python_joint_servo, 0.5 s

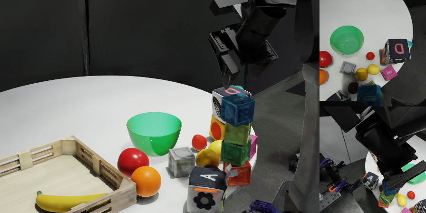R joints -57 95 87 -45 -14 -25, 239 -331 260, 51 -37 -78, -49 -87 9, 74. Camera -28 484 570, 46 -79 -41, -86 -50 0
arm.servo_j([-1.001, 1.654, 1.523, -0.792, -0.237, -0.439])
arm.gripper.move(0.074)

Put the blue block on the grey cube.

arm.servo_j([-1.006, 1.684, 1.521, -0.830, -0.246, -0.454])
